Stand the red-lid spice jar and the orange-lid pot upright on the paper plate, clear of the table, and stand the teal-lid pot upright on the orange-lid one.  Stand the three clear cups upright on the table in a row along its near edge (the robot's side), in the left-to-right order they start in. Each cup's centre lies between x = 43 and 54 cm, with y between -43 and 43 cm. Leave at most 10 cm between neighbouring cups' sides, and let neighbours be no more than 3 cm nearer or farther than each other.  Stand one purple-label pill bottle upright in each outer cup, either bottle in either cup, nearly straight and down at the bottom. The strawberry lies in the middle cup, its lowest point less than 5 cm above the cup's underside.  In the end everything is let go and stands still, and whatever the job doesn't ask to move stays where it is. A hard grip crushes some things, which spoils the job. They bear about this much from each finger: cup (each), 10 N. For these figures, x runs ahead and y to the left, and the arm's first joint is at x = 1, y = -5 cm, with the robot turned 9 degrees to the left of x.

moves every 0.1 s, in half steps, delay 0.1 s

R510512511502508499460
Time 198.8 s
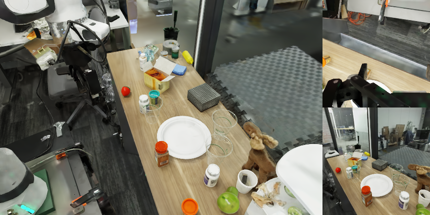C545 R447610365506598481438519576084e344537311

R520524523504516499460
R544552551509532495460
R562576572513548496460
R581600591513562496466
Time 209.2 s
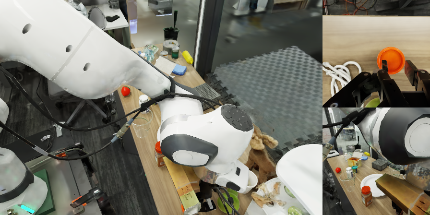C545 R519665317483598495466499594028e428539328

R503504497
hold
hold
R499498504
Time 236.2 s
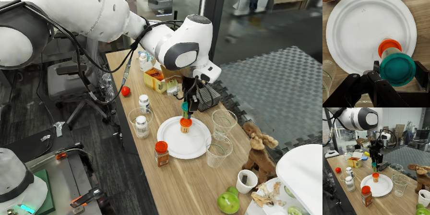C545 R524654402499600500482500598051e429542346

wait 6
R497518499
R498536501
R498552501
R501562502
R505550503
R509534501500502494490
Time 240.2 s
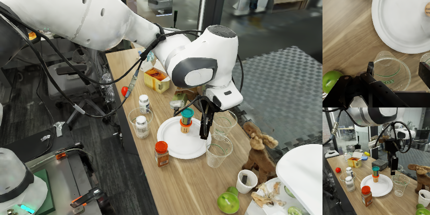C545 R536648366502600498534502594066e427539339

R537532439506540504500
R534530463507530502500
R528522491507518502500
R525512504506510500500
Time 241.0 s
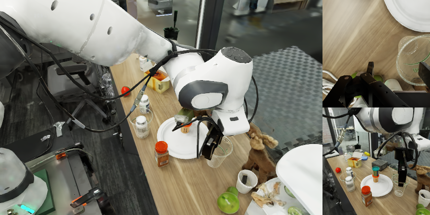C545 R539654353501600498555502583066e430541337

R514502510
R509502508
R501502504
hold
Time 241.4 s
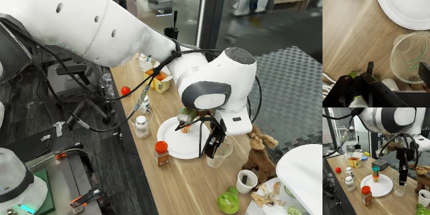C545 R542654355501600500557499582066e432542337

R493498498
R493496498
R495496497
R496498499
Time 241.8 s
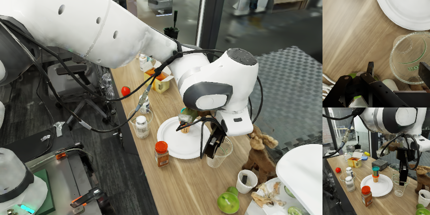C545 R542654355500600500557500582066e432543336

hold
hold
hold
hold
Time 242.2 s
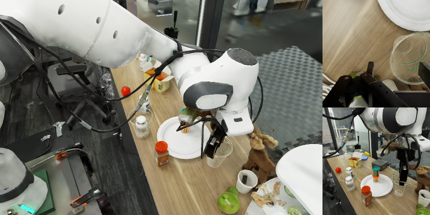C545 R542654355500600501556500583066e432543336

R498514501498500501462
R498530501498500501462
R498548501499500498465
R500564500499500498474
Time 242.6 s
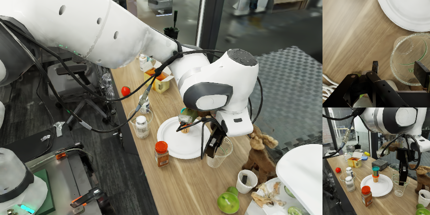C545 R541655355499600500556500583050e433543337

R504572501499500496483
R507574502499500496493
R509568501
R509562501
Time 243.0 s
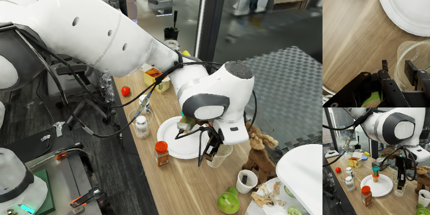C545 R540664355497600500556501583028e436545337

R510544499498500494500
R510528499498500494500
R510514499498500494500
R510506499498500494500
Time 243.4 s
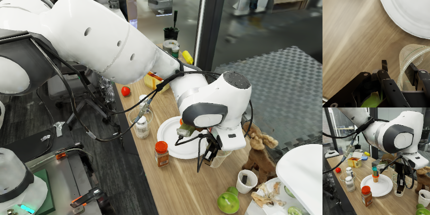C545 R540670355497600501556501583029e438548337

R510506499498500494500
R510506499498500494500
R508506497
R503506497
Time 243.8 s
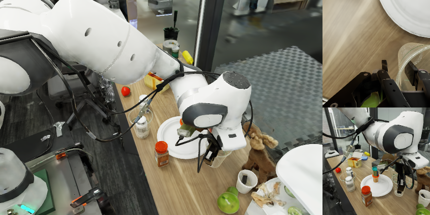C545 R541670355498600501556500583029e438548337

R499506498
R499504498
hold
hold
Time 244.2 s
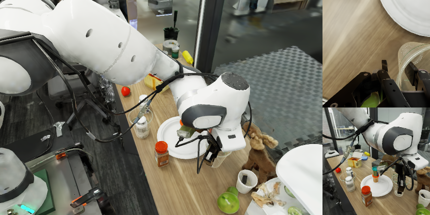C545 R541671355499600500555500583029e439548338

hold
hold
hold
R500498500500502500485
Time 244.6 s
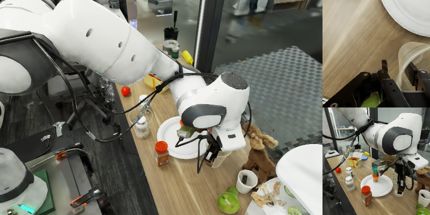C545 R541671355499600500555500583029e439548338

R500498500500502500485
R490498489500506500488
R480496479500510500500
R458496461500524500500
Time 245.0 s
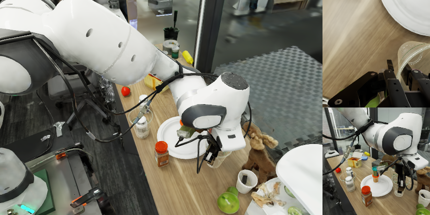C545 R541671354500600500556500583014e438548338

R434494446500538500500
R409492435502546499500
R389490433503548501500
R378488437504544501500
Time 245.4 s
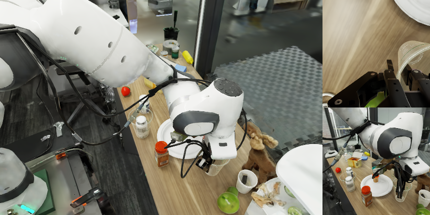C545 R535671346500600498570501572014e434544336

R371486442504540501500
R370484446504532501500
R370484450506528500500
R372482452506522498500
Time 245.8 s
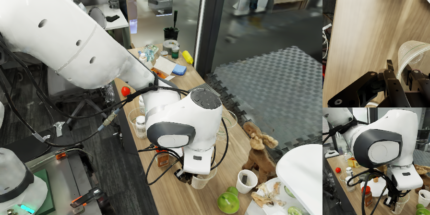C545 R520671336499600497582502558014e424537333

R374482451506516498500
R384482456506512498500
R396482459504508499500
R417484466504504499500
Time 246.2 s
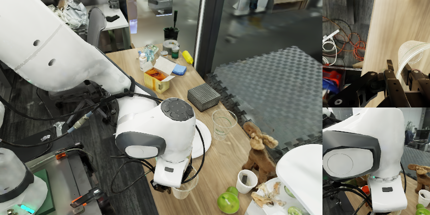C545 R504671328499600498586502551014e413531331

R434484473
R458486482
R475488489
R487490494
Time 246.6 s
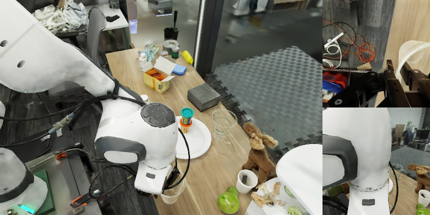C545 R495669325499600499588501548014e406529329

R494492494
R496494493
R498496494
hold
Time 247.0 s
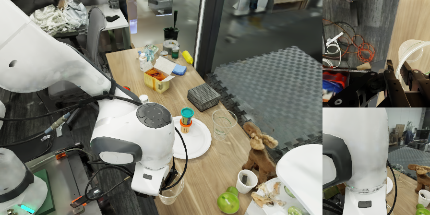C545 R494669324500600500587500549014e404528328

hold
R501500504
R501502504
hold
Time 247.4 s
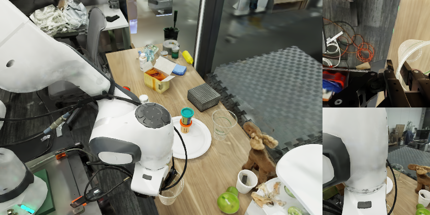C545 R494668324500600500587500550014e404528328

hold
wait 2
R500502500500502500515
R500500500500502500515
R497482503500502500512
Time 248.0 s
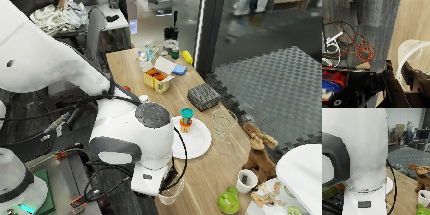C545 R494668324500600500587500550021e403528328

R494462506
R490418520500496500500
R483380533501492502500
R485360570501472502500
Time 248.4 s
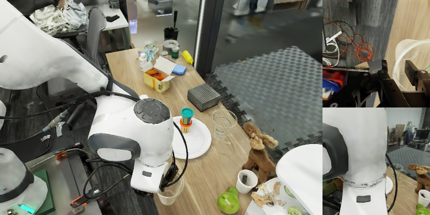C545 R494664325501600500586499551029e400527328

R492354602498452501500
R502398639499430503500
R511444661497414503500
R516500651497416505500
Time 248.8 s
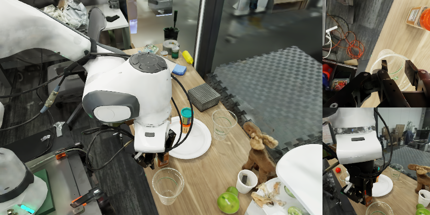C545 R494645341503600501571497570029e388526329

R521538634498422507500
R523554594498444507500
R528558565500460506500
R525542536499478504500
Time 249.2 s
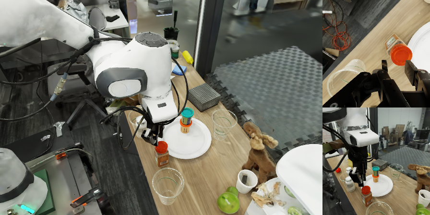C545 R495648359502600500541500591029e392526332

R521524520501488504500
R517508513501494502500
R515500512
R512498511
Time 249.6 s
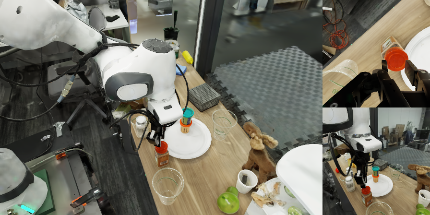C545 R497652362500600499536501593029e397527334

R510500511
R508500510
R504502507
hold
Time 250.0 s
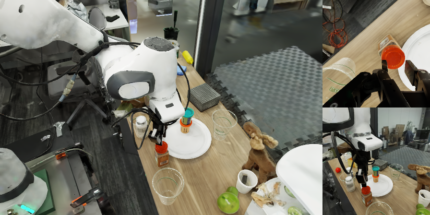C545 R498652363501600499534500594029e398527334

hold
hold
R497498499
R496498499
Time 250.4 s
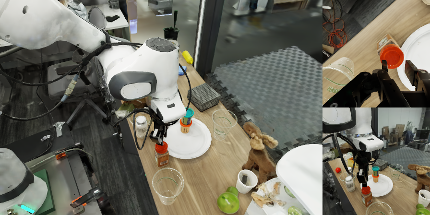C545 R498652363501600500534500594029e399527334

R496498499
R496498499
R496498499
R497498499
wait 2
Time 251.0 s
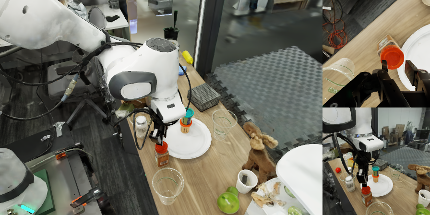C545 R498652363500600500534500594029e399527334

R499514498500500500540
R499530498500500500540
R499548498500500500539
R502564499502500499530
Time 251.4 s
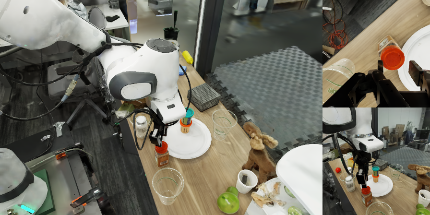C545 R498653363499600499535501594044e400527334

R504570501501500497521
R506570500501500497513
R506552500
R506532500
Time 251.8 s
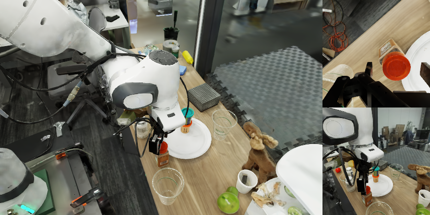C545 R497661363498600499535502594070e405529336

R506518500502500493500
R507508502502500493500
R504506501502500493500
R504506501
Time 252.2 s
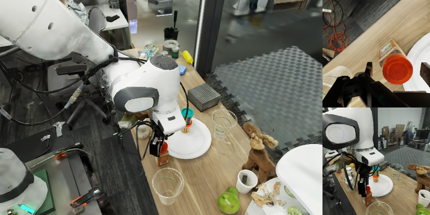C545 R498664363498600499535501594070e407529336

R502506499
R499506498
hold
hold
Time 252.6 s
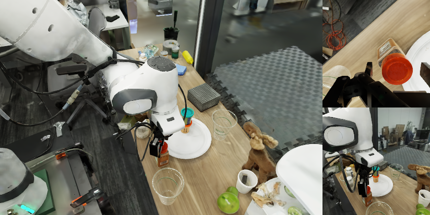C545 R498665363500600500535500594070e407529336

hold
hold
hold
R500498500500500500460
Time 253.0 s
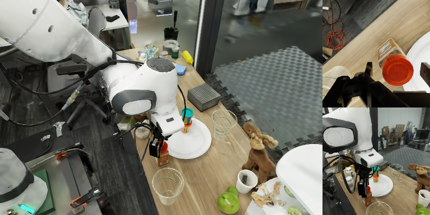C545 R498665363500600500535500594070e407529336

R500498500500500500460
R500496500500500500460
R500496500500500500460
R500480500500500500460
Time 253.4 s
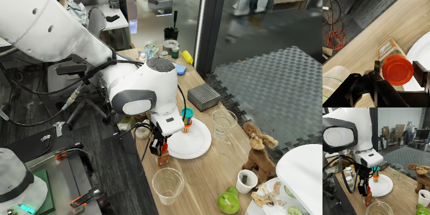C545 R498665363500600500535500594047e407529336

R500462500500500500460
R500434500500500500460
R497412499499500503460
R515414514499494503490
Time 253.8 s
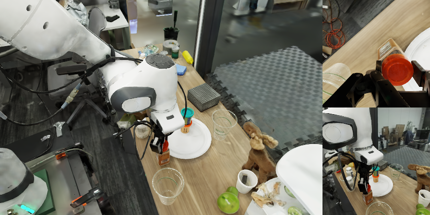C545 R499661363501600501535499594045e405529336

R533424531499490503490
R567456562499482504490
R592486587497476505490
R602518597498476507490
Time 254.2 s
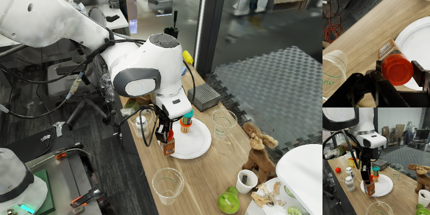C545 R504650367503600501530498596045e402528335

R603546594496476508490
R577570567497484509490
R554582543497490509490
R533576523498494507490
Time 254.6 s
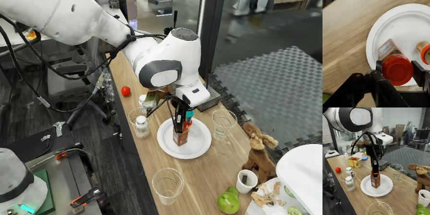C545 R516654378502600501520499598045e415533341

R521564514
R516538511
R514518510
R513504508
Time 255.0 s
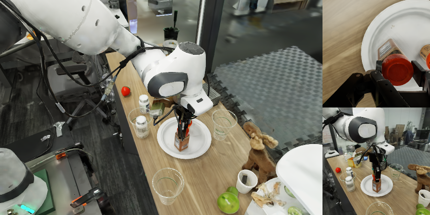C545 R517664380500600500518500598045e422537343

R511500509
R511500509
R509502508
R507502508
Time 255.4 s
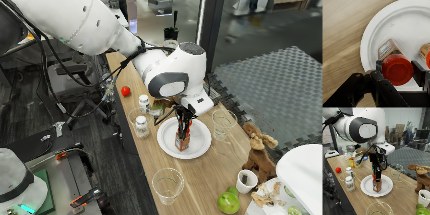C545 R518664380500600501518499598045e423537344

R504504507
R502504506
hold
hold
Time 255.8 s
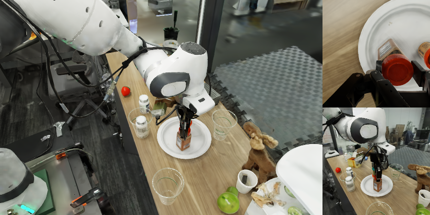C545 R519664381500600501517499598044e423538344

hold
hold
R497498497
R497498497
R497498497
R497498497
R497498497
R497498497
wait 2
R499498498498500501516
R499498498498500501516
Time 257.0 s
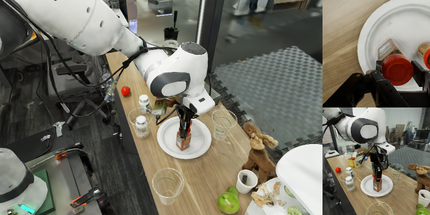C545 R519664381500600501517500598044e424538344

R504478499498500501516
R506456500499500498510
R543428503499498498500
R575408505499496498500
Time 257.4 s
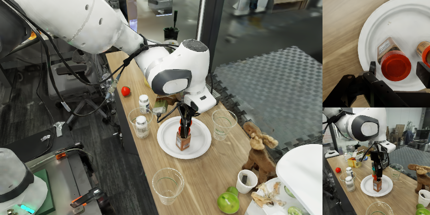C545 R520661381499600500517500598061e424538344

R625424509500492500500
R662452512500490500500
R675500514500490500500
R676538516499490503500
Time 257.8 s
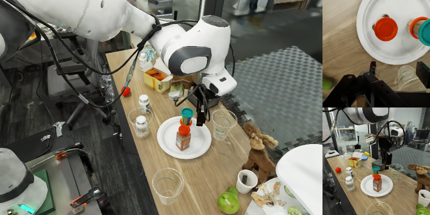C545 R535646382501600500515500599060e427540345

R644560515499490503500
R617562516501492502500
R578546512
R549528509
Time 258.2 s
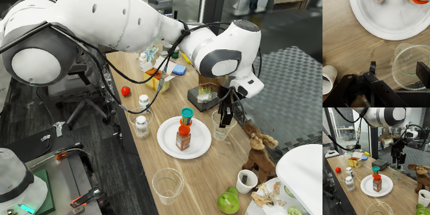C545 R553651383500600500511500599060e441553348

R529514505
R518506504
R513506502
R511508501
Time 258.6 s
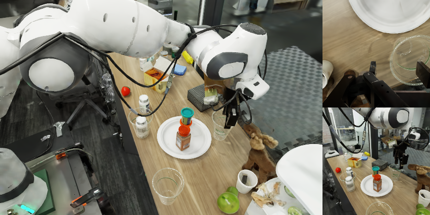C545 R556653384500600500511500599060e445558349

R509512501
R506512500
R503508501
hold
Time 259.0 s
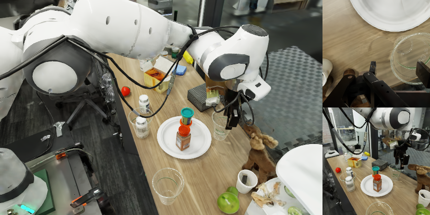C545 R557654384500600500510500600060e446559349

R499498504
R499496503
R499496503
hold
